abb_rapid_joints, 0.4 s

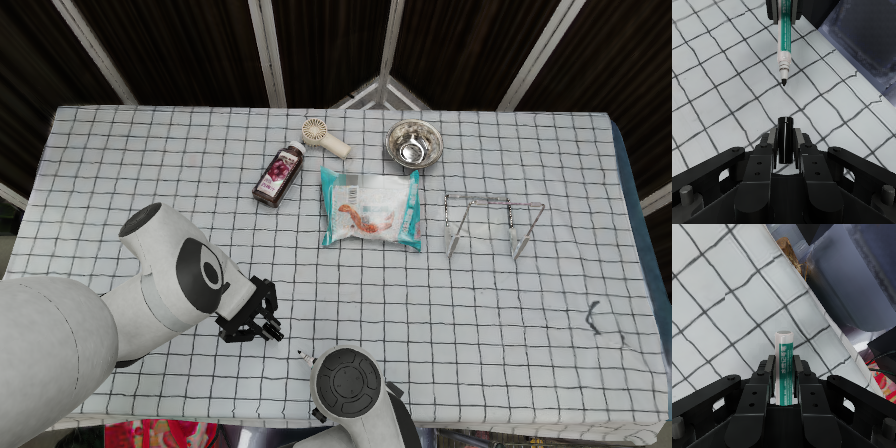R joints 2 -9 43 -171 22 163 103, 244 -57 63, 0 0 -100, -82 57 1, 14. L joints -23 9 9 -148 -47 133 106, 338 81 65, -31 -45 -84, -82 57 0, 14. Camera 240 -38 856, 37 0 -93, 4 -100 1
T_ROB_R: MoveAbsJ [2.3,-9.0,42.5,-171.2,22.1,163.1,103.1], vmax, fine, tool0;
T_ROB_R: g_MoveTo 14.4;
T_ROB_L: MoveAbsJ [-22.8,8.8,9.0,-148.4,-46.7,133.3,105.6], vmax, fine, tool0;
T_ROB_L: g_MoveTo 14.1;

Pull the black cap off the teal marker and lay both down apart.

T_ROB_R: MoveAbsJ [2.0,-9.7,37.4,-172.3,21.2,163.5,88.8], vmax, fine, tool0;
T_ROB_R: g_MoveTo 0.0;
T_ROB_L: MoveAbsJ [-20.7,5.6,11.6,-152.9,-44.2,133.1,108.5], vmax, fine, tool0;
T_ROB_L: g_MoveTo 0.0;
